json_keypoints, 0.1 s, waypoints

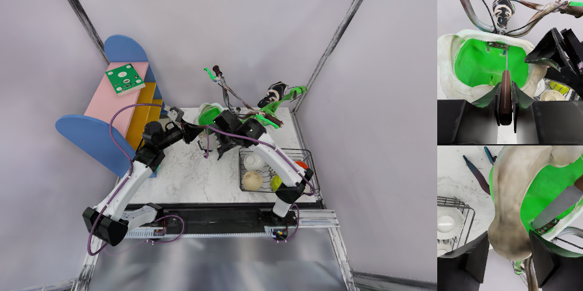R 303 -43 325, 47 33 -82, 73 38 57, 56. L 313 74 371, 61 -80 -2, -78 -60 20, 13. Camera -137 -7 960, 52 0 -85, -1 -100 0
{"right": {"points": [246.0, -82.2, 423.1, 275.3, -57.2, 303.3, 330.3, -28.5, 346.7]}, "left": {"points": [240.2, 169.8, 372.7, 300.2, 64.6, 373.9, 325.7, 84.2, 367.3]}}

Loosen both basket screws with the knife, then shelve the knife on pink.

{"right": {"points": [246.2, -80.7, 423.6, 289.6, -48.4, 315.1, 315.2, -35.0, 335.0]}, "left": {"points": [234.8, 169.0, 378.5, 305.6, 71.6, 379.8, 319.7, 83.8, 372.5]}}
